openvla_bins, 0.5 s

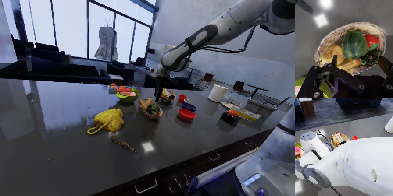R 60 7 748, -22 90 38, 3 40 -92, 83. Camera 425, 22 -89 -40

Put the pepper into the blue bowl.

122 157 137 126 133 130 255
